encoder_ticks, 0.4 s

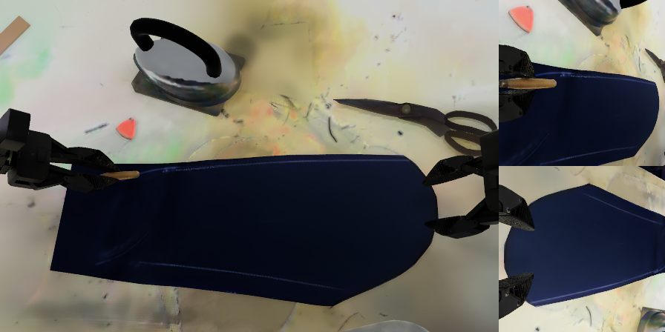R joints -12 -48 15 -121 -1 36 80, 379 -163 57, 1 64 -77, 100 -2 0, 58. L joints -26 68 -30 -76 25 -5 -80, 431 362 49, 5 -71 -71, -100 -8 0, 13. Camera 157 -3 849, 34 14 -93, 4 -99 -14
1911,1498,2218,673,2041,2461,2958,58,1754,2824,1707,1181,2337,1988,1140,13

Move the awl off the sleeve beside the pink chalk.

1911,1498,2218,673,2041,2461,2958,58,1711,2792,1731,1237,2352,2161,1262,0
